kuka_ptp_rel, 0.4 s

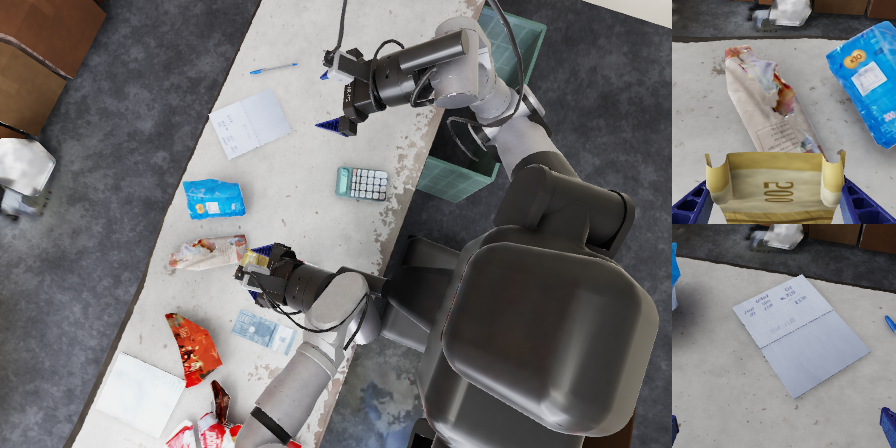R joints -17 -46 -28 -133 -61 90 -82, 436 -310 233, 78 24 -58, 29 -96 0, 103. L joints -108 45 -97 -128 40 92 -35, 453 66 175, 84 7 -54, 9 -100 1, 64. Camera 285 -13 921, 4 -10 -99, -93 -37 0

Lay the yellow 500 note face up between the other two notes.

L: PTP_REL {A1 8.61, A2 4.13, A3 -12.08, A4 -1.27, A5 -30.00, A6 3.30, A7 -4.05}
L: GRIP(39.9)
